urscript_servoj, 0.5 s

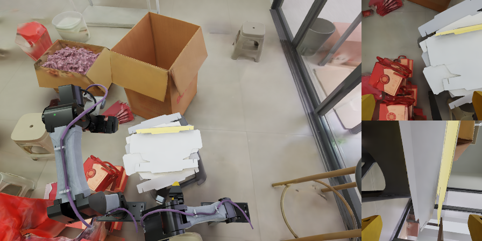R joints 104 142 51 -59 75 58, 111 -12 480, 99 2 -13, 13 6 99, 79. L joints 14 77 98 -85 8 16, 269 274 808, 45 -3 -89, -7 -100 0, 92. Camera -113 -43 1435, 54 1 -84, 1 -100 -1
servoj([1.8144, 2.4824, 0.8985, -1.0339, 1.3125, 1.0046]) # right
rq_move(38) # right
servoj([0.2497, 1.3505, 1.7176, -1.4917, 0.1451, 0.2834]) # left
rq_move(2) # left

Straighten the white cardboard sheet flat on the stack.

servoj([1.6945, 2.3909, 0.7891, -0.6335, 1.3983, 0.6284]) # right
rq_move(35) # right
rq_move(0) # left
